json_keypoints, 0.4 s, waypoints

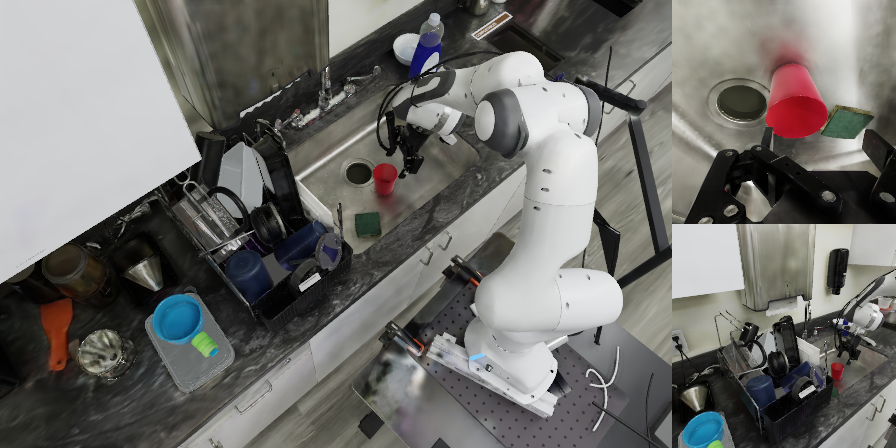R 533 -239 129, 9 42 -90, -91 41 10, 88. Camera 69 466 1367, 32 -32 -89, -70 -71 0
{"arm": {"points": [521.8, -289.2, 237.9, 581.5, -261.3, 124.0, 483.7, -216.7, 134.9]}}

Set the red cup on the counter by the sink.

{"arm": {"points": [534.8, -321.6, 229.2, 598.2, -272.1, 125.2, 492.0, -253.5, 125.1]}}
